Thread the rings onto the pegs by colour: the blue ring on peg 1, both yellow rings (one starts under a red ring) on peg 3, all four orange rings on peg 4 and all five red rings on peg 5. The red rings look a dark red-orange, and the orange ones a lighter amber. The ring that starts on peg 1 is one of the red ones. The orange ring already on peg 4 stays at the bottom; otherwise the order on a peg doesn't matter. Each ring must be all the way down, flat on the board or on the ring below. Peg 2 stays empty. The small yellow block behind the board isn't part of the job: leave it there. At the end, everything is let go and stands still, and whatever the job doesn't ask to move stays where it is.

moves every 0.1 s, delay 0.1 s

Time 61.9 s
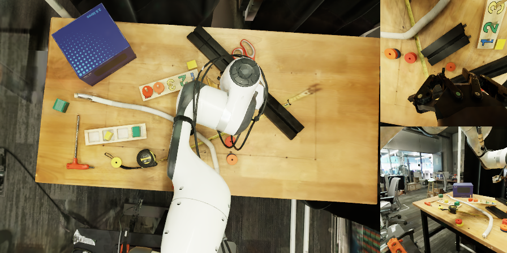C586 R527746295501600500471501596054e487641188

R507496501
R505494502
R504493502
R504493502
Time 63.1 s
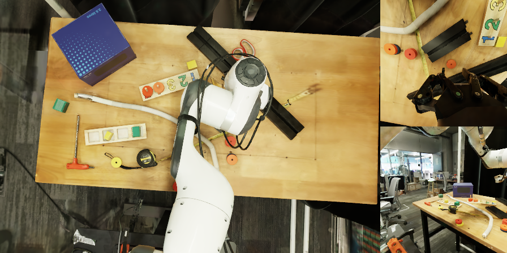C586 R530745295500600500469500595054e488641188

hold
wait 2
R499512500e502505502
R498534500e505513506
R498544500e507518507
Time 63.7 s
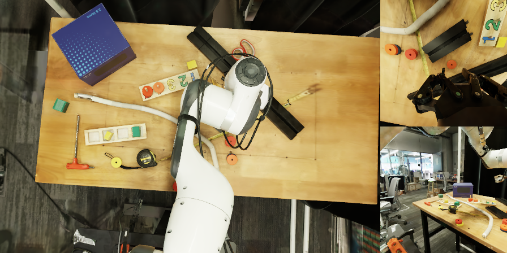C586 R529745295500600500469500595054e488641188

R499538502e507515506
R500524503
R501508504
R502499505503501499500
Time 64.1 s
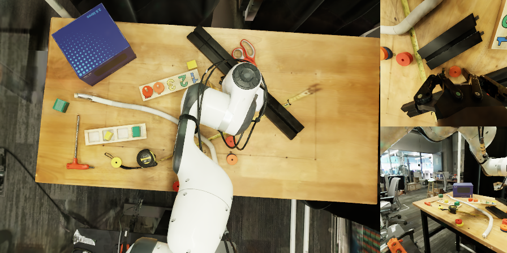C586 R528757294499600497469502595054e489646191

R502496505503501499500
R501497504
R501498502
hold
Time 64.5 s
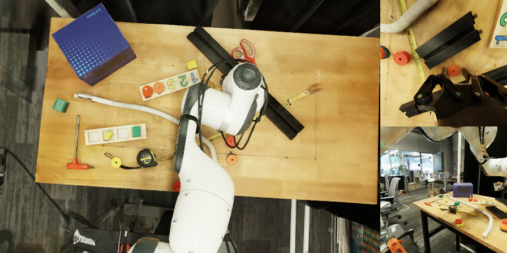C586 R529756295499600499469500595054e490647191

hold
R499499498
R499500497
R499500497
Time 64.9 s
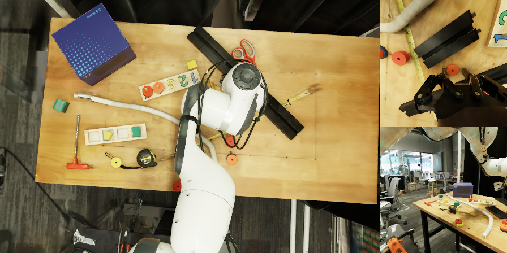C586 R529756296500600500470500595054e490647190

R499500496
R499499497
R500499497
R500498498
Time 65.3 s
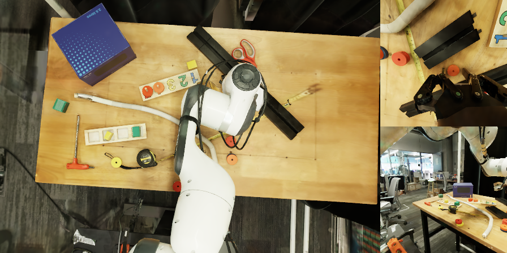C586 R529756295500600500470500595054e490646190

hold
hold
hold
hold
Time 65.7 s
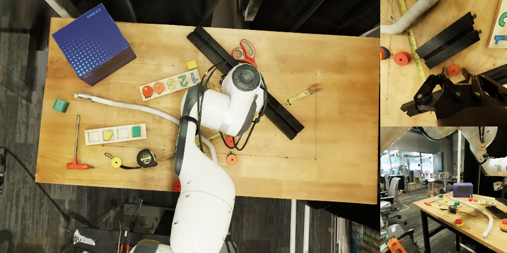C586 R529756295500600500470500595054e490645190

hold
R501501501500500500460
R501501501500500500460
R501501501500500500460
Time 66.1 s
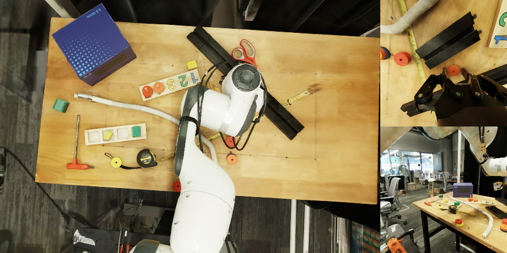C586 R529756295500600500470500595046e490645190

R500501501500500500460
R500501501500500500464
R500501501500500500464
R500497500500500500464
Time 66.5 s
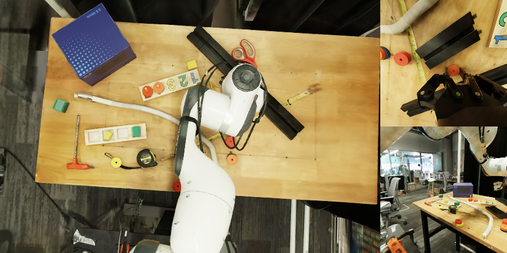C586 R529756295500600500470500595036e490645190

R500493500
R500485500
R500477500
R485471501
R470468502
R456471501
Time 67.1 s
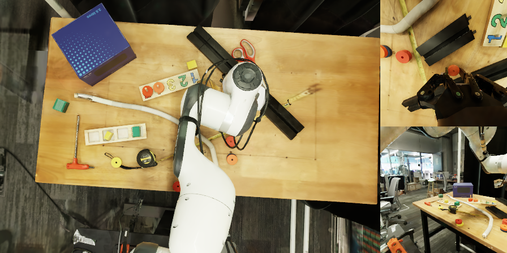C586 R529752296500600502470498595036e490644189

R448475501
R450481499497500500490
R452485498497500500490
R453487497497500500490
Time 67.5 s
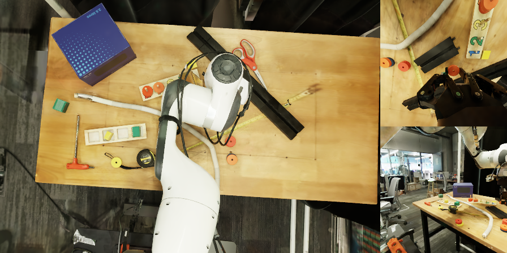C586 R515744300500600503469498595036e484639188

R455488497497500500490
R454489498497500500490
R453489498497501500490
R455490498497501500490
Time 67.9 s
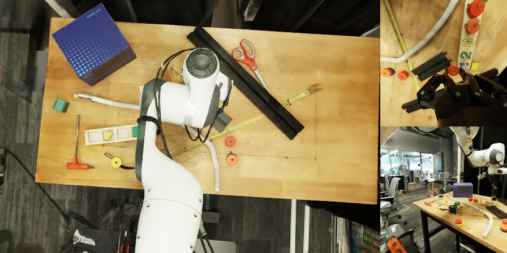C586 R503742302500600502469498595036e479637188

R454492499497501500490
R454493499
R455494500
R459495500
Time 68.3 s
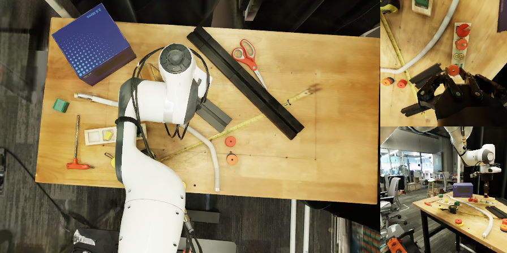C586 R487740304500600502469498595036e474636188

R465496500
R472497500
R478497500
R482498500
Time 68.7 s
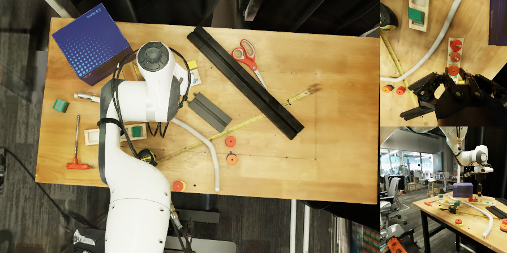C586 R476740304500600502469498595036e470636189

R488498500
R490499500
R491500501
R490501501
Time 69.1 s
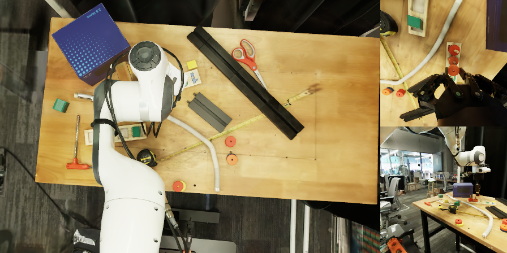C586 R472740304500600502469498595036e469636189

R489502502
R488503502
R490503502
R493503502
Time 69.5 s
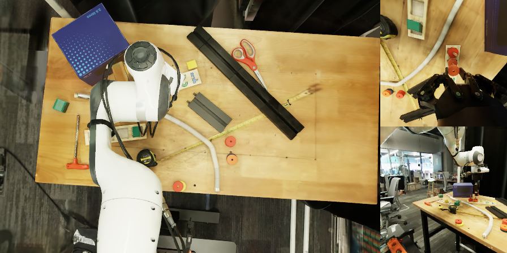C586 R470740304500600502470498595036e468636189

R495503502
R497503502
R498502503
R499501504
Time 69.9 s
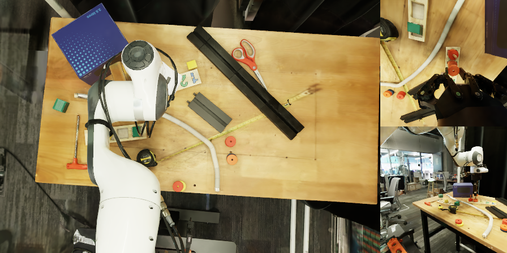C586 R469740304500600501470500595036e467637189

R499501503
R500500502
hold
hold
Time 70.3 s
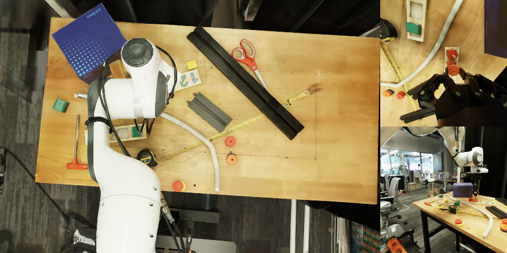C586 R468741305500600500470500595036e467638190

hold
hold
R499500499
R499501498
R499501498
R499501498
R500502498
R500502498
R500502498
R500502499
R500502499
R500502499
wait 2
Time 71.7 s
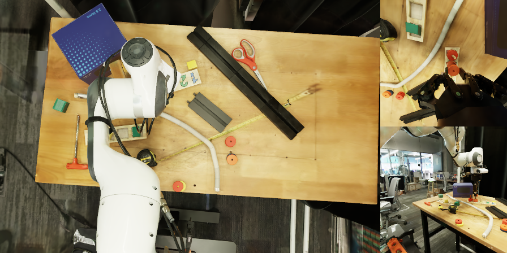C586 R468741305500600499470501595036e467639190

R500501500
hold
R500501501
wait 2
R500501501
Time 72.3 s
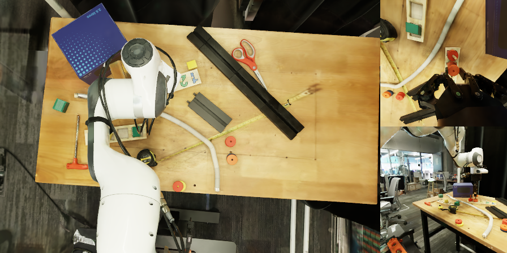C586 R468742305500600499470501595036e467639190

hold
R500501500
R500501500
hold
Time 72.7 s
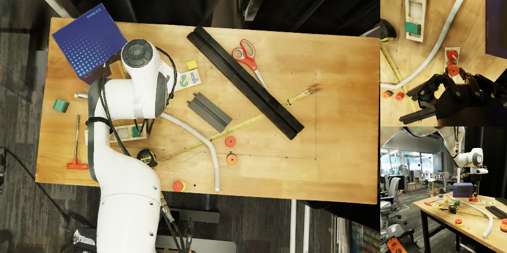C586 R468742305500600500470500595036e467639191

R500501500
R500502500
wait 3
R500502500
hold
R500502501
hold
R500502501
R500502501
R500502501
hold
R500502501
R500503501
R500503501
R500504501
R500505501
R500507501
R500509501
R501511501
R501514501
R501516501
R501516500
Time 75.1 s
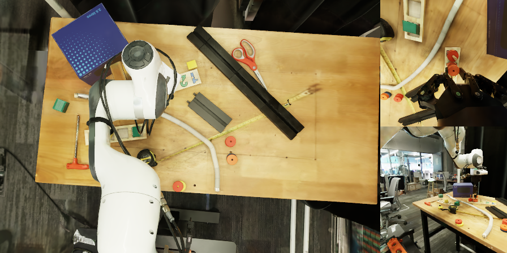C586 R468745305500600500470500595036e467639191

R501509500
R501503500
R501503500
R501503500
R501503500
R501503500
R501503500
R501502500
R501502500
R501502500
R501500500500500500514
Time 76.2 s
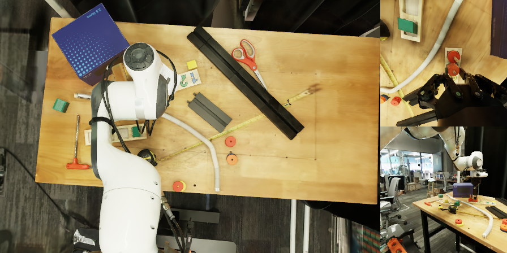C586 R468748305500600500470500595036e467641192

R501498500500500500513
R501485500500500500513
R501470500500500500508
R511465490
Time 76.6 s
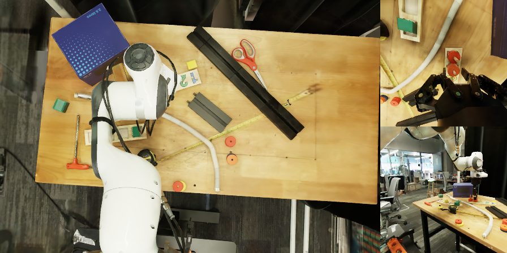C586 R468748305500600500470500595049e467641192

R521463478
R530466466
R536473455
R537478451
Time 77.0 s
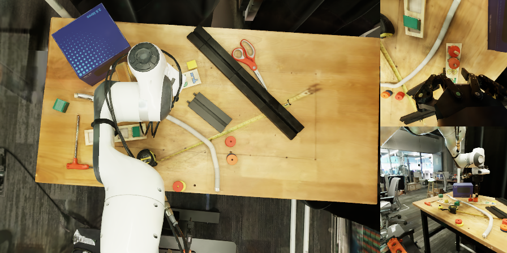C586 R473742303501600501471499596049e469636189

R536481450
R534484449
R533485449
R532486449
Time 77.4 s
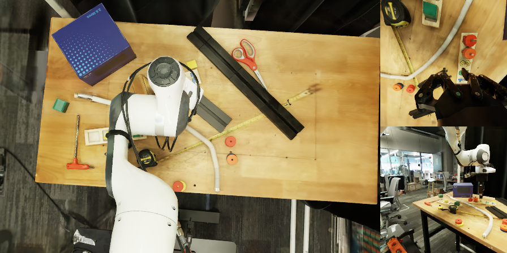C586 R484740295501600500472500596049e472629184

R532487450
R532488450
R531488451
R531489452
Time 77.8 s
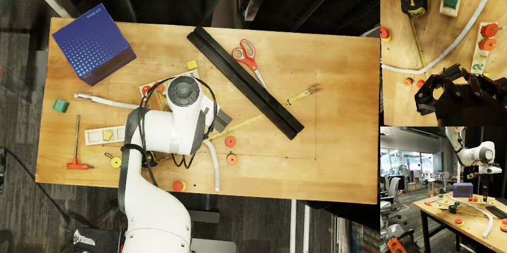C586 R496740282502600499471501596049e475622176

R530490453500498502500
R530491454501498502500
R529492454501498503500
R529492455501498503500
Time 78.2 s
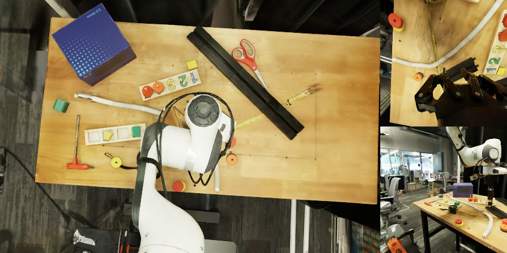C586 R507741271502600499471502596049e478618171

R528492455501499503500
R528493456501499503500
R528494457502499503500
R527495458502499502500
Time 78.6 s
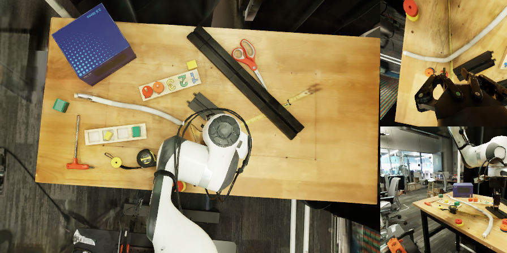C586 R517742260502600498471502596049e480615166

R517493468502499502500
R514493471501499502500
R511493475501498503500
R512493476502498503500
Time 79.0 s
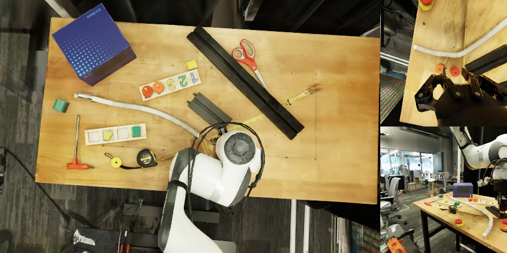C586 R525744252502600498471502596049e482613163

R512493478502499503500
R510493480502499502500
R505492485
R502491487
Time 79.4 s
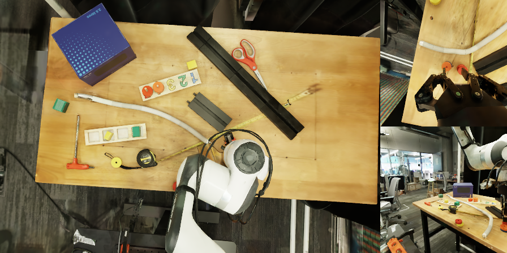C586 R530746247502600498471502596049e483613161

R501491488502499502500
R502492488502499502500
R503492487502499502500
R504492487501499502500
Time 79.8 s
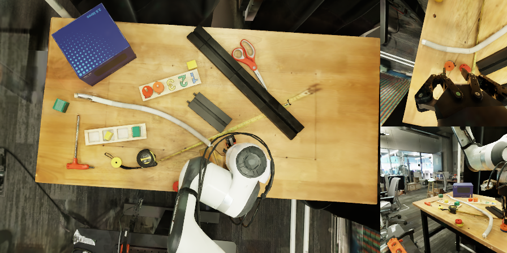C586 R531746245502600499471502596049e484612161

R503492488501499503500
R501491490502499502500
R499490492502499502500
R498490494502499502500
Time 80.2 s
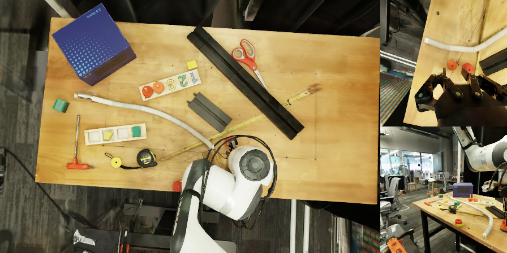C586 R533747243502600498471502596049e484612160

R497489494502499502500
R497489495502499502500
R497489495501499502500
R498490495
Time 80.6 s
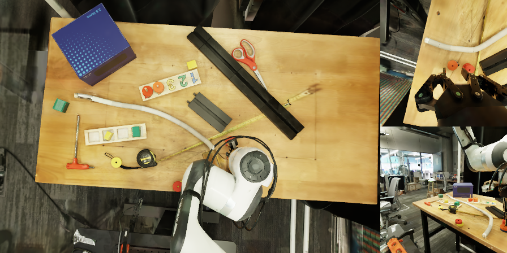C586 R533747243502600499470501595049e484612160

R498492495
R498496496
R498499497
R498501498
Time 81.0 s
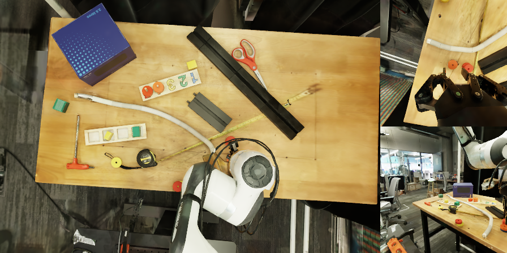C586 R533744242501600501470500595049e483611158

hold
hold
hold
R501501502
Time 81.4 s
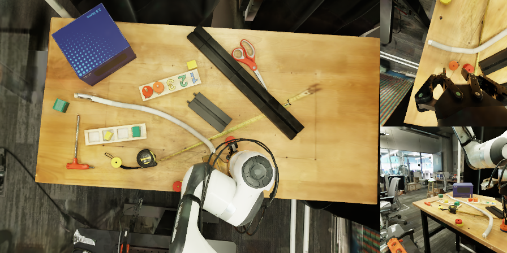C586 R532744241500600500470500595049e483610157

R501501503
R501501503
R501501503
R501501503
R501501503
R501501503
R501501502
R501501502
R500502501
R500502501
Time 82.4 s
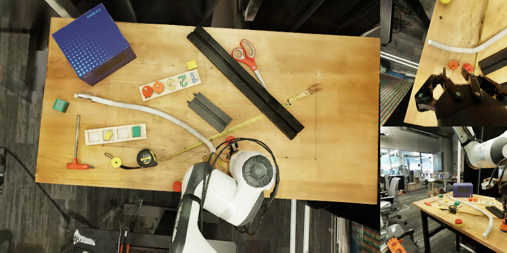C586 R532744241500600500470500595049e483610158

hold
hold
hold
hold
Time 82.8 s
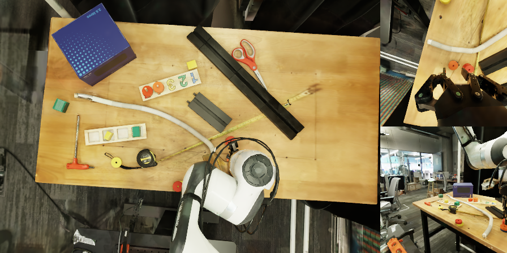C586 R532745242500600499470501595049e484611158

hold
R499500500501494500505
R499500501501488500505
R499500501501482500500
R499500501501480500500
R500500500501479500500
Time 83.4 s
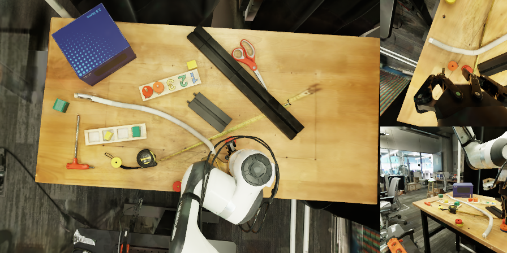C586 R532745242500600499459501591054e484611158

R501500500501478500500
R502500500501478500500
R502500500501477500500
R502507500501484500500
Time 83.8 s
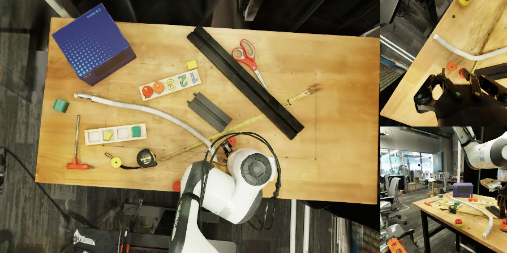C586 R531745242500600499441500581054e484611158

R503512500500490499500
R503516500501495499500
R503517501501497499500
R504515502502497499500
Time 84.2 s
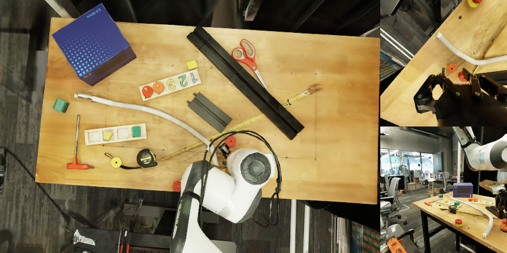C586 R530747242499600499434500575054e485611159

R505513502502498499500
R505511503502498498500
R505510503502498498500
R505510503502498498500
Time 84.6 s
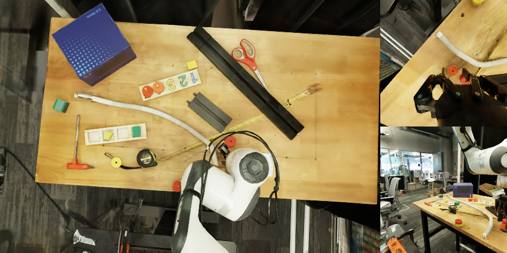C586 R530751242499600498433501575054e486613161

R505507503
R505505503
R505503503
R505501503502498499500
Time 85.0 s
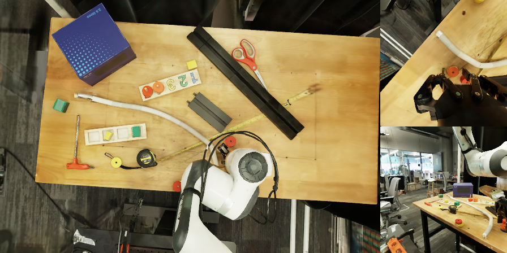C586 R530753242499600498433501574054e486614162

R505501503
R504501502
R504501501
R503501500
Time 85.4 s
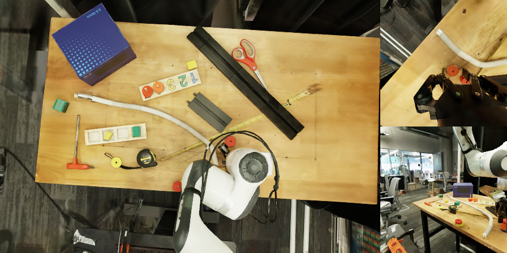C586 R531753242499600499433500574054e487614162

hold
hold
hold
hold
